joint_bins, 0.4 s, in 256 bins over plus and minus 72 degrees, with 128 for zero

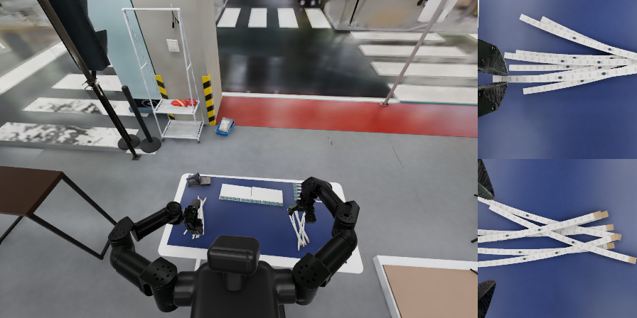R joints -84 -54 95 -65 58 -70 30, 446 -393 61, 0 0 -100, -1 100 0, 95. L joints -71 60 -89 -103 144 45 65, 354 233 52, -1 -1 -100, -8 -100 1, 9. Camera -124 -23 1308, 65 0 -76, -2 -100 -2

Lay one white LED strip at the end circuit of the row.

128 128 128 128 128 128 128 254 124 120 128 131 137 131 136 9
